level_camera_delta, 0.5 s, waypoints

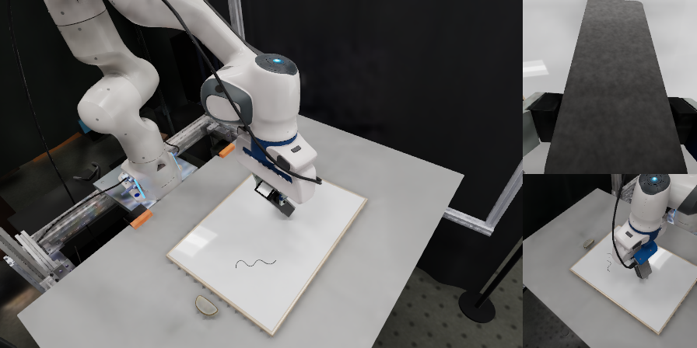R -26 542 501, -10 99 -10, 68 0 -73, 49. Camera 667, -6 70 72, 100 9 0

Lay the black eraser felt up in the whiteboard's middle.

R471533475549500448457
